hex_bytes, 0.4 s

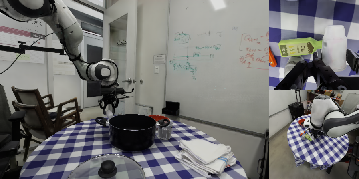R -159 244 830, 3 100 2, -93 3 -36, 43. Camera 338, 0 10 99, 100 -3 0

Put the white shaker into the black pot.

A3F6E16997F28039E8F84
